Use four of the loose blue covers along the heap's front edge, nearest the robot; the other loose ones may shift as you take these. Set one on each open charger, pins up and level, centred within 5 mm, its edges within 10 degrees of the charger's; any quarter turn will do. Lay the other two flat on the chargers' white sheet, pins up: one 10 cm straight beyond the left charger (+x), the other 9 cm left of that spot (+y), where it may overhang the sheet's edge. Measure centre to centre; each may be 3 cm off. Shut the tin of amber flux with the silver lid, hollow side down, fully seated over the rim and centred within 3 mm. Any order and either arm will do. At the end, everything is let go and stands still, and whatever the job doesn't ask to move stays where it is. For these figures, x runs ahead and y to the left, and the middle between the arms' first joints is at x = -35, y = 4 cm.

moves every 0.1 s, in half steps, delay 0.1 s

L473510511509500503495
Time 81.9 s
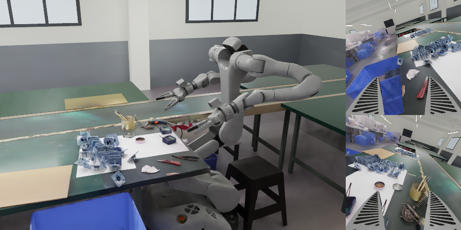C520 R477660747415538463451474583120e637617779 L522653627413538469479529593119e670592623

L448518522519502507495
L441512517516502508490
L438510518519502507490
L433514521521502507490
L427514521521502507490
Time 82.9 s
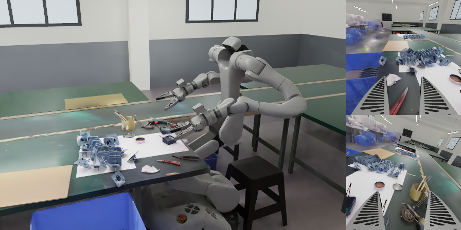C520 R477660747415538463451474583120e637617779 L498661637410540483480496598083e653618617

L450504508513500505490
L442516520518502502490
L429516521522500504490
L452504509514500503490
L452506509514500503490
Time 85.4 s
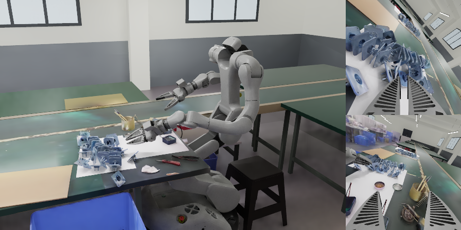C520 R477660747415538463451474583120e637617779 L433680656411544513476432570018e592649630

L464508519511500498500
L466508518510500497500
L471504515507500498500
L476502513507500498500
L481502512507500498500
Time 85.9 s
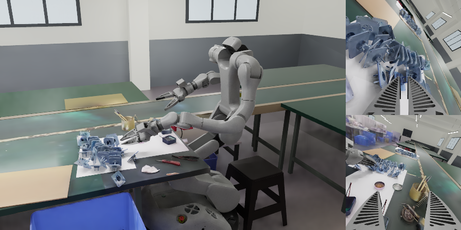C520 R477660747415538463451474583120e637617779 L426682658412545516474428564018e584649632

L484502509
L487502508
L488502509504500499500
L490500505
L490500505
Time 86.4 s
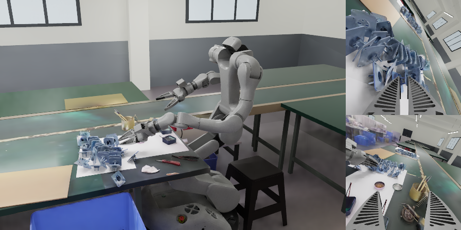C520 R477660747415538463451474583120e637617779 L423683660413546517474426562018e580648633

L488498504504500499500
L492500504
L497498503
hold
hold
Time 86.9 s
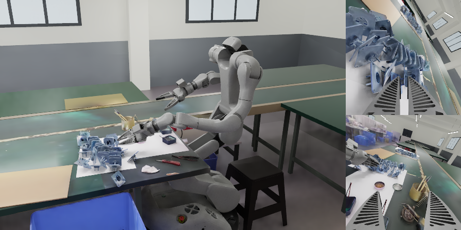C520 R477660747415538463451474583120e637617779 L421683660413546518473425560018e578647633

L474512508503504499500
L448526513506506496500
L447524513505504498500
L456514510
L468512506
L475508506
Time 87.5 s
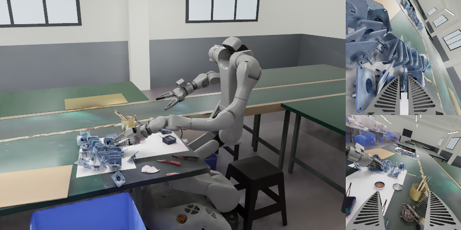C520 R477660747415538463451474583120e637617779 L412689662414546522474423558018e569643634

L486504504
L493500502
L498500499498500499495
L498500499498500499495
L500500500498500499492
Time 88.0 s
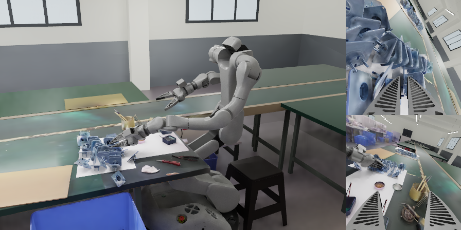C520 R477660747415538463451474583120e637617779 L409689663414546522474423558014e566642634

L499500502500500500494
L499500502500500500495
L499500502500500500495
hold
hold
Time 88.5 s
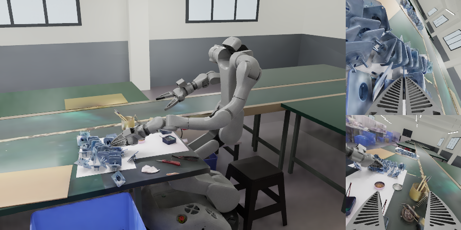C520 R477660747415538463451474583120e637617779 L409689663414546522473424559002e565642634

hold
L500500500500500500505
R489498473506486502495 L511488500
R478494443514470503495 L520476497
R469490432517464506490e416596563 L530460498501504503500
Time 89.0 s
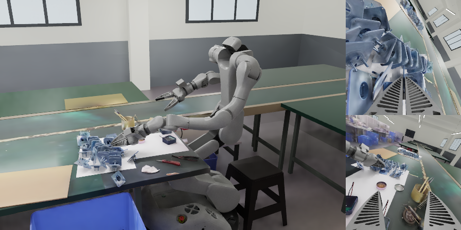C520 R476661743418540458446472579115e633621782 L411688663414547521473424559002e567642634

R465482430516464508490 L533448501501508504500
R468486434519464507490 L542448500498518506500
R468484435521466507490 L551450501495528507500
R469484438518466509490 L558452499495530507500
R470482441518466509490 L560454498495528507500
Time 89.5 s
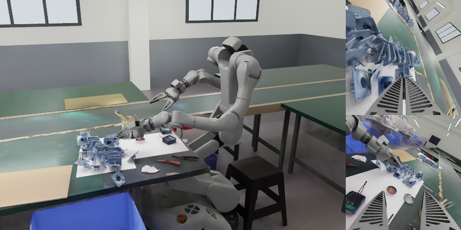C520 R469658726432545441426459554094e609641796 L420676664416543533486423563002e574642627

R479488463513480507490 L541470498496518505500
R478486467511482506490 L542474500496518505500
R481492457514476503490 L555464507498522506500
R481488464513478505490 L548468502498518506500
R482484462513478505490 L549470505499520504500
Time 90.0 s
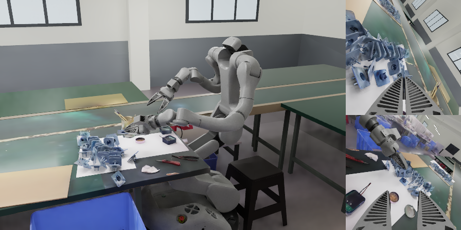C520 R464656715444550434419451532072e584648803 L432667665422540548502425566002e580638618

R484488456514474503490e389506507 L559466508499522504500
R481486464511478504490e403502504 L550468503496518505500
R481484464511478504490 L552468508498518506500
R484484456514474503490 L562464511499522504500
R481482464513478505490 L552470508499520504500e518464462
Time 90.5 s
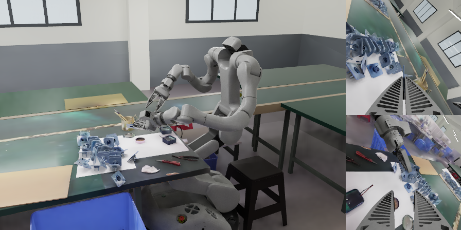C520 R461655705458557429415448509050e560648806 L445659668429537560516426565002e585634611

R480480467511480504490e404466514 L546472508499518504500e516460461
R486484467510480501494e409460516 L543474505499516504500
R478482477511482506500 L540474506499514504500
R483484481509486505500 L535482508499512502500
R492488487506490502500 L522488504499508502500e507470479
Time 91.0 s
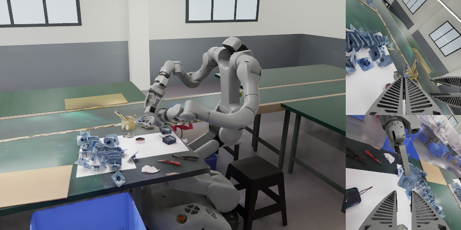C520 R458652696469563429416447490037e539641808 L456653671438535570527426562002e588627604

R493488485504490501500e455466512 L509494499e505472480
R494492481504488499500e452460515 L501494492
R485490488506490502500 L499492497
R487486489506492502500 L501494503
R494490487504492501500 L501494503
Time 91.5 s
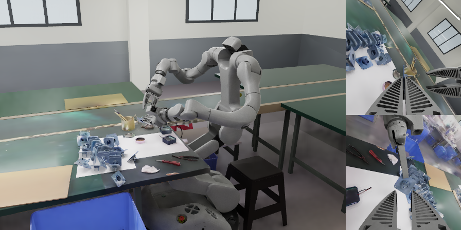C520 R457651692475566429417448480037e529635809 L458652671439536571529427562002e589623601

R493490489502494501500e471470509 L501494503e501484490
R497494490503494499500e472466513 Le500482489
R489492494504494501500 L498498493
R490490492503494503500
R498492495
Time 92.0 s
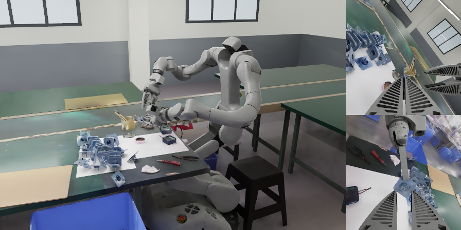C520 R456650690480568430418449474037e523630810 L458651671439535571529427561002e589621600

R499494497e494488506
Re495490507
hold
hold
hold
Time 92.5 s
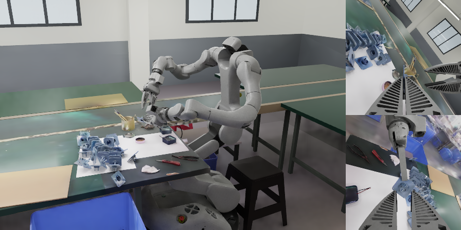C520 R455649689480569430419448473037e521628809 L458652671439535571529427561002e589621600

hold
R496520482
R489538464501498503500
R484534462
R482522468
R483516475
R487514478
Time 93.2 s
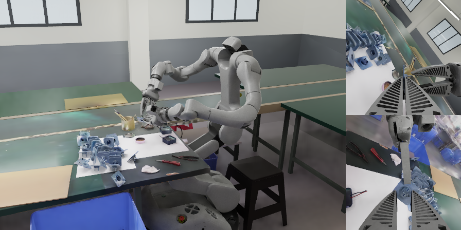C520 R454657682480569430419448471037e520631805 L458652671439535571529427561002e589621600

R489510483
R492508487 Le498490493
R492504493 Le498490493
R494500498 L498498495
R496500501500500500495
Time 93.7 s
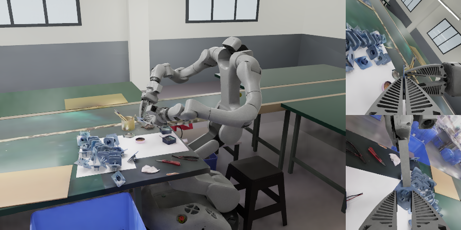C520 R453660678480569430419448472037e520632802 L458652671439535571529427561002e589620599

R496500501500500500495
R497500501500500500490
R499500502500500500490
R500500500500500500490
R500500500500500500490
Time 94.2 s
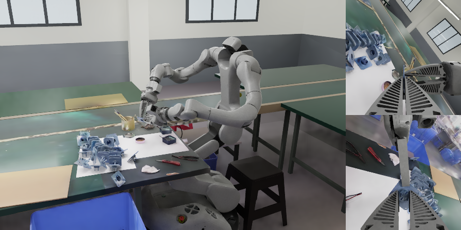C520 R452660678480569430419448472026e519632802 L458651671440535571530427561002e589620599

R500500500500500500495
R500500500500500500495
R500500500500500500495 L498500499500500500522
R500500500500500500505 L498500499500500500522
L500502500500500500515
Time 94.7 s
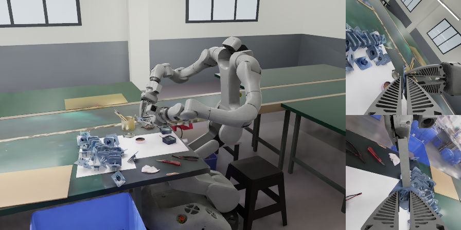C520 R452660678480569430419448472026e519632802 L458651671439535571530427561015e589620599

L502504501
L502504501
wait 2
R493508514504500501500 L511496487
R487516529506498500500 L521490476
R497524550520494499500e479462522 L526486463496498499500
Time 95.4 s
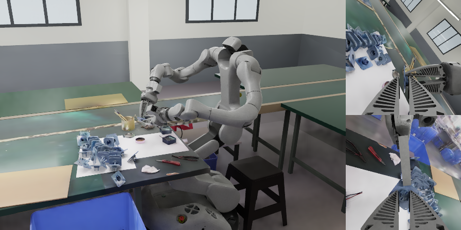C520 R451660680480569431420448471026e519631803 L459651670439535571530427561023e590619599

R513528560531490496500e464446519 L530488458495496496500
R510514561532490499500 L501512456489490496495
R505506557528490499500 L472538460485486495495
R504504544522492499500 L467532473489488496500
R503506546520492499500e475448517 L457530476490490499500
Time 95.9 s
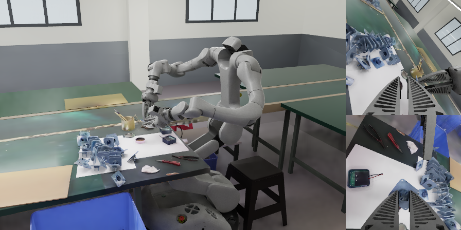C520 R456667693489584448422460452026e513622806 L459654660436542564522431569018e593617597

R511512553522488497500e476442521 L450538474490488499500
R498500552519490500500 L455530478492490499500
R505502553519490500500 L454530479492490499500
R514512562522488497500 L447536477490488499500
R512512555520488497500e488456515 L452530481492488499500
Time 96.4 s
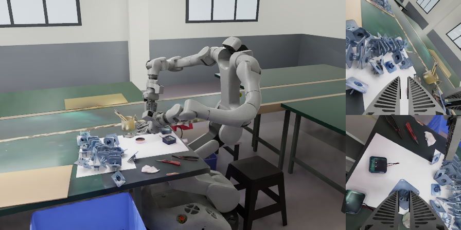C520 R460671705496593463426473438026e509613809 L448664655431549553514437576018e587619599

R508508556518488498500e488440521 L454526481494488500500
R505498563517486500500 L452534481492488499500
R501494562517486500500 L454534481492488499500
R508500562516486497500 L452530479492488499500
R503494563515486499500 L453532477490486499500
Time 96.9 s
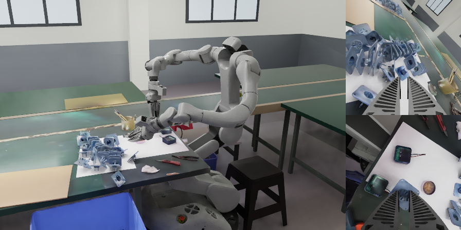C520 R467678721505598480434489426026e507601814 L437673650427554542505443582018e580622603

R504494559513488498500 L456528480490486499500
R492484533508492503500 L470516489496492501500
R492486527506494502500 L486502497
R502496530504494499500 L494496498
R499494527504494499500 L498496499
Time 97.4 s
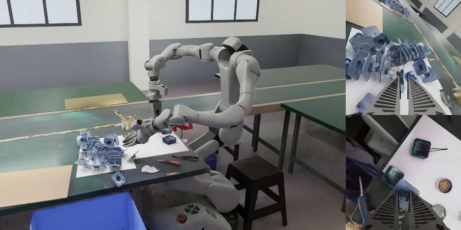C520 R470679732509599491441498419026e508592817 L430679647425557534498447585018e576624606

R502498524504494499500 L498496499
R498494516 L498496499
R499496515502498501500 L498496499
R503502516503498499500
R499498510502498501500
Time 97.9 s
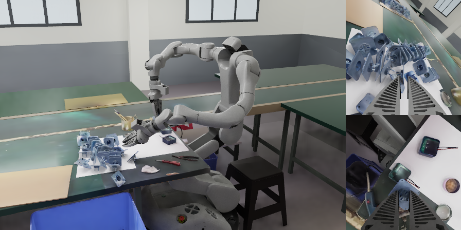C520 R471679738511599494444501417026e509588819 L430679647425557534498447585018e576624606

R499498510502498501500
R499498510e499480502
R499498510502498501500e499478502
R489488500
R492492497
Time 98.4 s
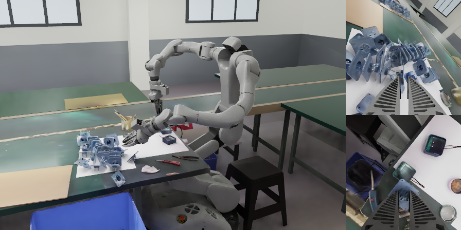C520 R472680741511599497446503416026e510585820 L430679647425557534498447585018e575624606

hold
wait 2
R527506484 L491512507497498501500
R551510469 L480524514497498503500
R545508474 L486526516
R540526478 L485522512497500501500
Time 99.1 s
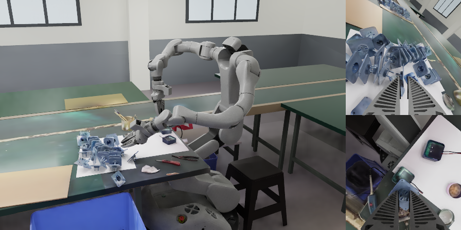C520 R477680737510599496446502416026e509585819 L428681648424556532499448586018e574625607

R539542480e486490486 L482520508
R533538484e486484486 L487516508
R503520484 L488512504
R501526492 L490514505
R505534498 L490514505
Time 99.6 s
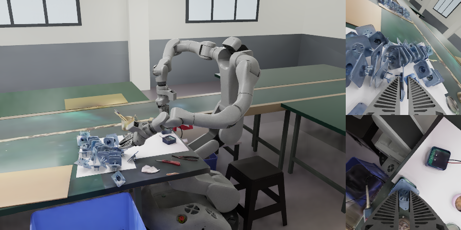C520 R484688733511599496446502416026e507583817 L424684650423555532499449586018e571626609

R504524501e491488490 L494510504
R501520503e490484492 L495508502
R489508496 L495510502
R494512498 L495510502
R497514501 L497508503
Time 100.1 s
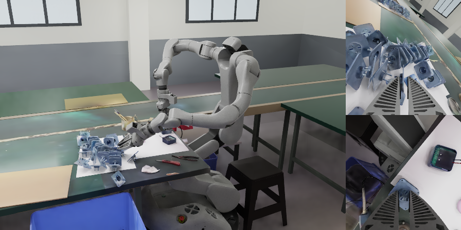C520 R485693732511599496446502416026e505582816 L423685651423555532499449586018e569626611

R499512504 L497508501
R499510502e492486493 L497508501
R499512502e491484490 L497510501
R491504497 L497510503
R494506498 L497510503
